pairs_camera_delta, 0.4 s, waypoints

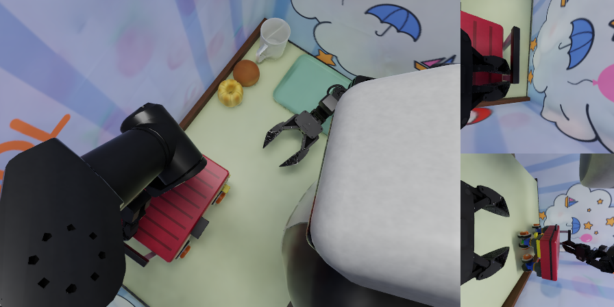R 126 9 794, -75 66 8, -64 -75 15, 70. L -263 190 626, -37 70 61, -84 -54 11, 14. Camera 871, 0 -21 -98

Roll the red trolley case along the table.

R: position x=+0 y=+0 z=+0 rotation rx=+0.1 ry=+0.0 rz=+0.0 grip=+1 | L: position x=+10 y=-13 z=+3 rotation rx=+0.2 ry=+0.2 rz=+0.1 grip=-14
